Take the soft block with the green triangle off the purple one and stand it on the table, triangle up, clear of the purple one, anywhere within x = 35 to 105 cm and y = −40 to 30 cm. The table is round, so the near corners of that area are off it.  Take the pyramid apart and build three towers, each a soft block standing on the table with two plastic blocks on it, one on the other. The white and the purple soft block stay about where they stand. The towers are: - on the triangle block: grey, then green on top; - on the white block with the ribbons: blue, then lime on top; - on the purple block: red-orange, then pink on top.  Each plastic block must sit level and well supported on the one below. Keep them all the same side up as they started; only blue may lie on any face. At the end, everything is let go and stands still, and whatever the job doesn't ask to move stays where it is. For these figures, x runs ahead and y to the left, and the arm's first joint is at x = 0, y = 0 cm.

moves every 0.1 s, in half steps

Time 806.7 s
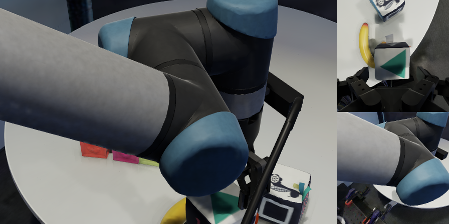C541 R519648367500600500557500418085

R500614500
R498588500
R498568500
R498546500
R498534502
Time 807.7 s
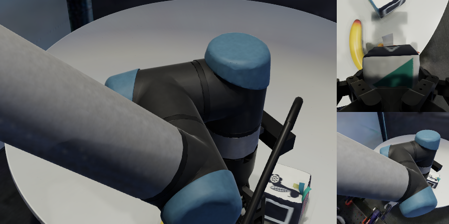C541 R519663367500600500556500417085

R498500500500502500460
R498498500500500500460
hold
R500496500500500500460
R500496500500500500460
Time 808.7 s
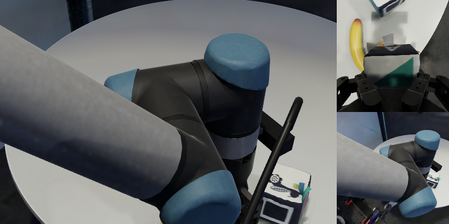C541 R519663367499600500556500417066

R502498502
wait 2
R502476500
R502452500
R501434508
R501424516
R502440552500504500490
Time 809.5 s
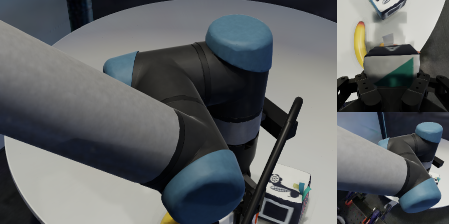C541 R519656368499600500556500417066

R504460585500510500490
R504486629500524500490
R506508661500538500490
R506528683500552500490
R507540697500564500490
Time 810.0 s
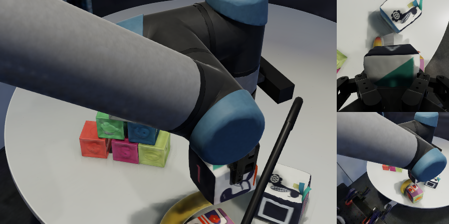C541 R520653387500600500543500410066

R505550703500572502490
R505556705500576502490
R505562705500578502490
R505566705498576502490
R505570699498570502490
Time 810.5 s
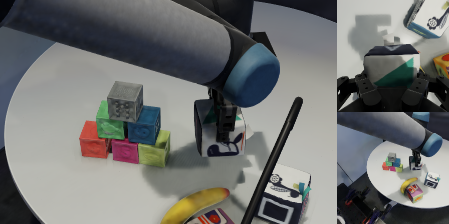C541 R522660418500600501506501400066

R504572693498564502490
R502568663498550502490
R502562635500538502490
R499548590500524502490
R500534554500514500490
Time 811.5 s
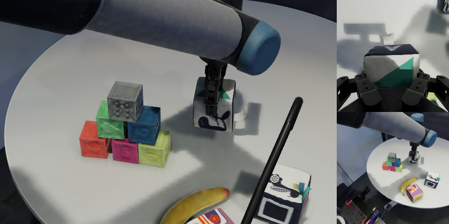C541 R523670444500600500479500402066

R498508498
R500504498
hold
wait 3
R501518514
R502536530
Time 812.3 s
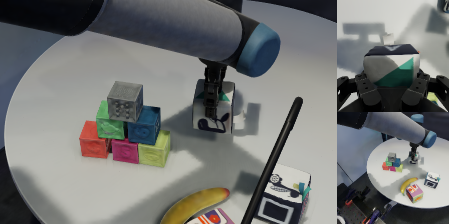C541 R522672444500600499479499402066

R502552530
R502560526
R501556516
R501548510
R500536506
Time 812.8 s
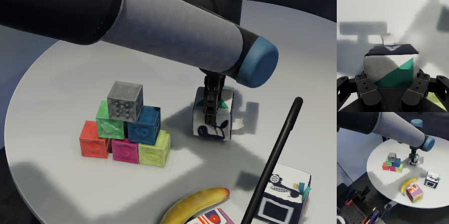C541 R523679447500600499479499402066

R500526504
R498516504502500500519
R498510502502500500519
R498508502502500500519
R498506500500500502519
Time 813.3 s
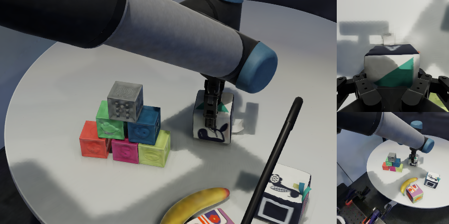C541 R523681448500600500479500402078

R498506500500500502514
R498504498
hold
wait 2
R502476500
R502452500
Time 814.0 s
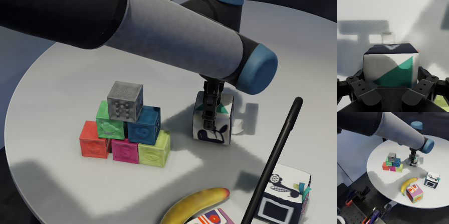C541 R522682448499600500479500402085

R500414500
R498382500
R473368492
R445362482
R406364469
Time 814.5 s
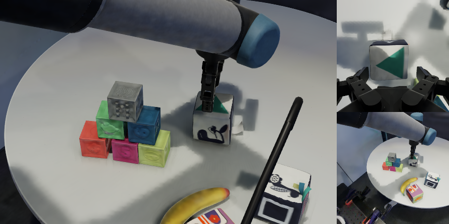C541 R520667446499600500479499402085

R373368458
R347376450
R330384443
R322400441
R320414438
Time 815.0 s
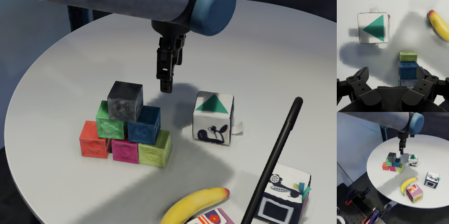C541 R498650439499600500479499402085

R342440446
R363460454
R404476467
R437486479
R465490489
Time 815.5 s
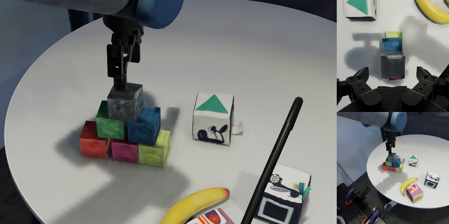C541 R480645433499600499479499402085

R480492497
R490492499
R494494502
R496494502
R498496502
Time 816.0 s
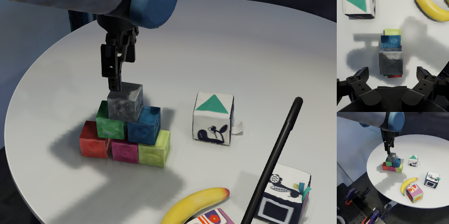C541 R478644432499600500479500402085

hold
hold
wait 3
R504524502
R506546504
R506572502
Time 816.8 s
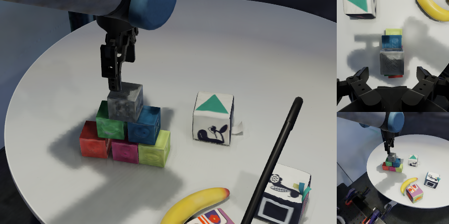C541 R478646433500600500479500402085

R504592502
R502590500
R502584498
R500566498
R500552498
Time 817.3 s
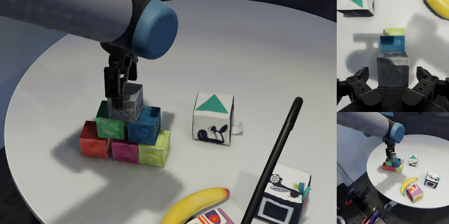C541 R479657433500600501479501402085

R500538498
R500526498
R500518496498502500487
R500512496498502500487
R500508496498502500460
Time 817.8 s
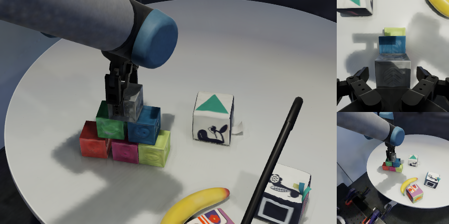C541 R479660433500600500478500402079

R500506498500500500460
R500504500500500500460
R500502500500500500460
R500500500500500500460
R500498500500500500460
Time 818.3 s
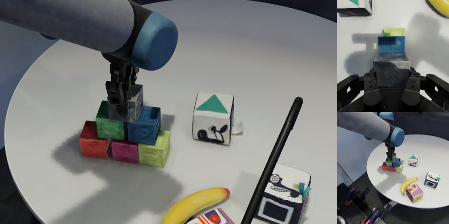C541 R479661433500600500478500402045

R500498500500500500460
R500498500500500500460
R500476500
R500456500
R508438505
R517426509
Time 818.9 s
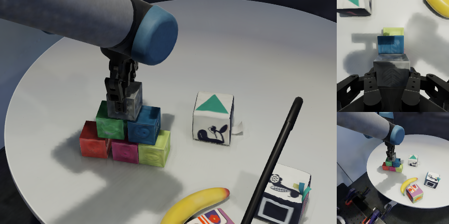C541 R479658433500600499478499402045

R552436528
R585448542
R622470559
R651490571
R663508576
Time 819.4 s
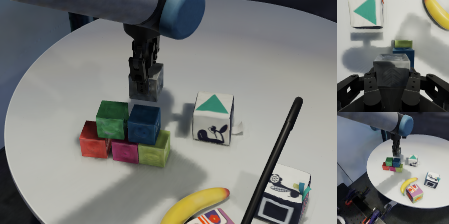C541 R491652439500600500478500402045

R667520577
R645526567
R624526555
R585520538
R556512524
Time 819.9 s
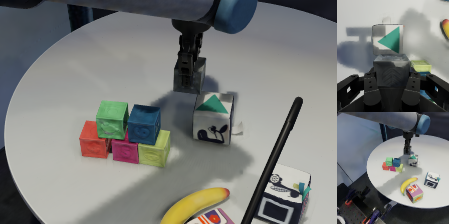C541 R511656448500600500478500402045

R533504513
R519500507
R512498503
R508496503
R506496500
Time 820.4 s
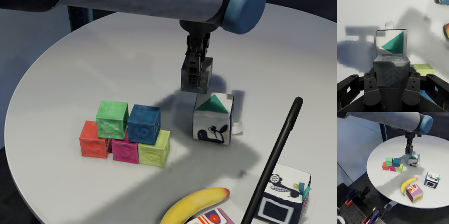C541 R514657450500600500478500402045

R504496500
hold
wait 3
R533510494
R567518487500502500490
R567536487
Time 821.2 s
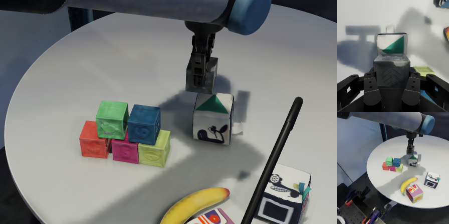C541 R517657449500600500478500403045

R555552490
R535556493
R518556497
R508546499
R504540498
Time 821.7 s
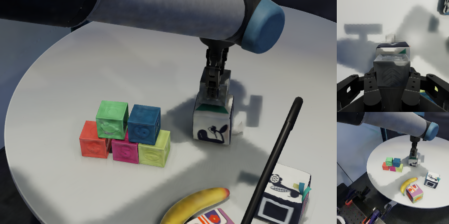C541 R523664448500600500477500403045

R500530498
R498524498
R498518498500500502540
R498514498500500502540
R498512498500500502540
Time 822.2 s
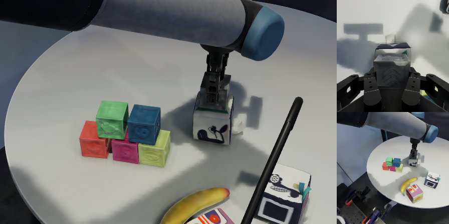C541 R523667448500600500477500403047

R498510498500500500540
R498508498500500500534
R498506500500500500519
R498504500
hold
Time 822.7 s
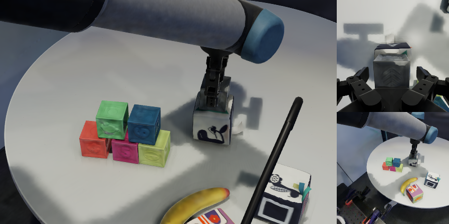C541 R523668448500600500477500403084

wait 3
R498474500
R498450500
R492414497
R488382499
R453382490
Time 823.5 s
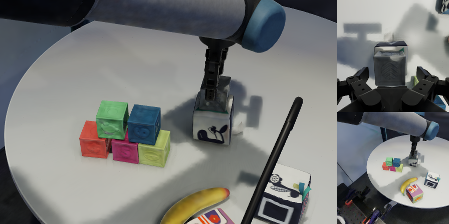C541 R522661447499600500477499403085

R417390482
R372422470500502498500
R337452460
R313484454500504498500
R301506449
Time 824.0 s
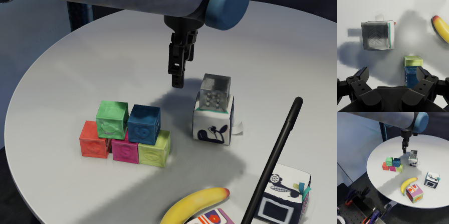C541 R503652443499600499476499403085

R301522449502504498500
R305532449
R333532457
R358528463
R402518475
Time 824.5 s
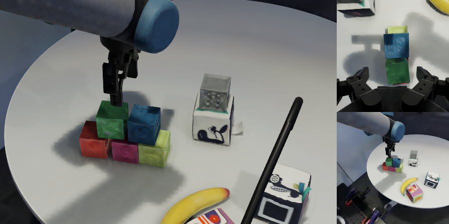C541 R477657436500600500474500403085

R439508485
R466500493
R482496499
R492492501
R496492502
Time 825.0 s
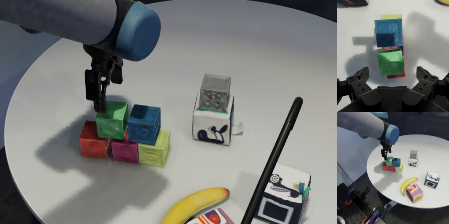C541 R471658434500600500474500403085

R498492502
R500494502
R500496502
hold
hold
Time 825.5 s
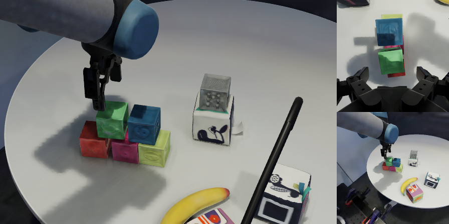C541 R471657434500600500475500403085

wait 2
R504522502498486500500
R508544503498472500500
R508572503498472500500
R508592503500476502500
R504592500500486502500
R502584498500492502500
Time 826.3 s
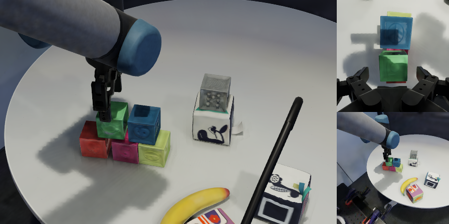C541 R471665435500600500486501401085

R502568496
R500554496
R500538496
R500526494
R500518494498500500487
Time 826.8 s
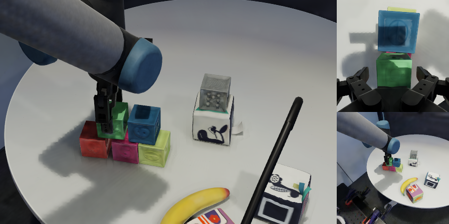C541 R471673435500600501487501401085

R500514494498500500487
R500510496498500500460
R500508496498500500460
R500506496498500502460
R500504496498500502460
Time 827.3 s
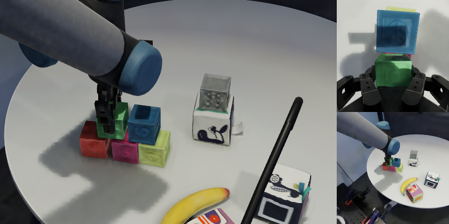C541 R471674435500600500487500401052

R500502498498500502460
R500502498500500500460
R500500500500500500460
R500500500500500500460
R500500500500500500460
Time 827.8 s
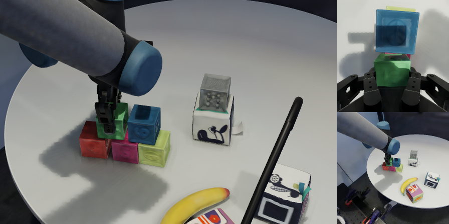C541 R471674435500600500487500401046

R500474500
R500448500
R500396500
R502350502
R516318507
R527300512502502498490
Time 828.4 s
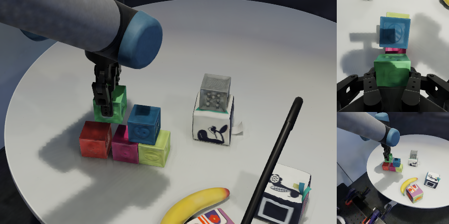C541 R471660435499600499487499401046

R566320525502506498490
R603342538502508498490
R645390551502512498490
R676430563502514498490
R692472566502514498490
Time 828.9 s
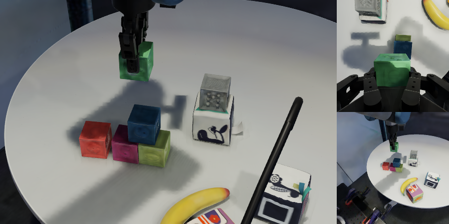C541 R487640440499600499483499401046

R697504569500514500490
R674520561500512500490
R649526551500510500490
R602520536500506500490
R564512523
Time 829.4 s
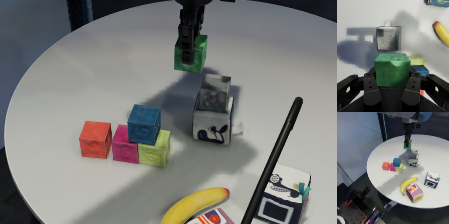C541 R511643449499600499477499403046

R535506513
R519500507
R510498505
R506496502
R502496500
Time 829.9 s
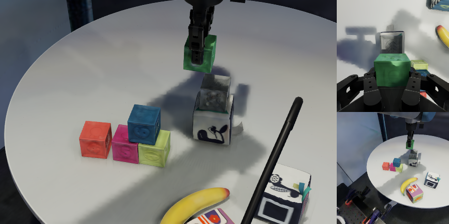C541 R515643450499600499477499403046

hold
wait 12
R533508494
R567518487
R565536487
R555554490
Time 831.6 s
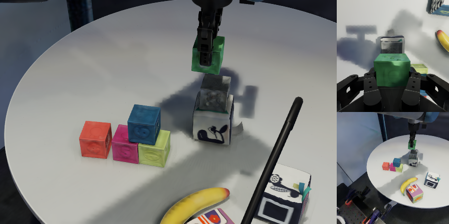C541 R519644449500600500477500403045

R537560493
R522560498
R512552499
R506546498
R504536498
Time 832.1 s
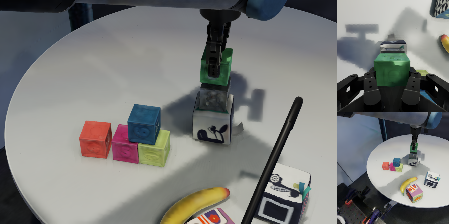C541 R523651449500600500477500403045

R502530496
R502524496500500500539
R500520496500500500539
R500518496500500500539
R500514498500500500540
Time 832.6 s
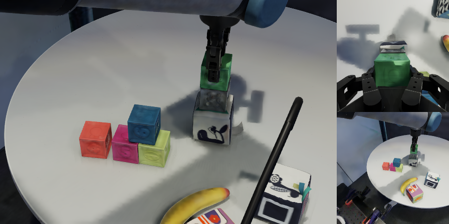C541 R523653449500600500477501403059

R502512498500500502534
R502510498498500502518
R502510498
R500508498
R500504500
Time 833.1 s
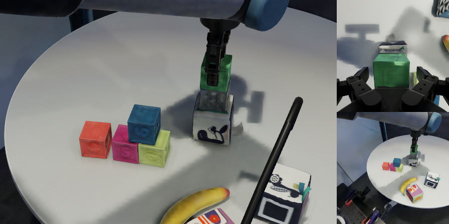C541 R523654448500600500477500403085

hold
hold
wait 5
R500476500
R500452500
R496412498
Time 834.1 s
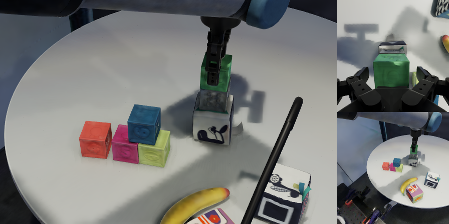C541 R523653448499600499477499403085

R494378498
R475380488
R455392481
R422442464
R395486452502498498500
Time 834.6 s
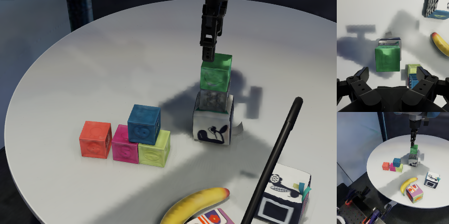C541 R519639446499600499477499403085

R372538440
R357574433502496498500
R353596433502494500500
R355608433
R372594440
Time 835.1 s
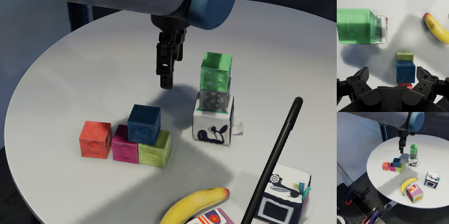C541 R499649437500600500479500402085

R391580450
R422552464
R450532476
R471516488
R484506493
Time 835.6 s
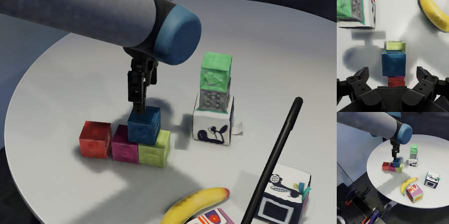C541 R488658432499600500479500402085

R490500497
R492498497
R494498500
R496498500
hold
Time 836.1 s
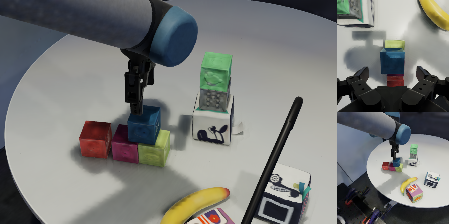C541 R487658431500600500480500402085

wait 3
R502522500
R504546500
R502572500
R502594498
R502592498
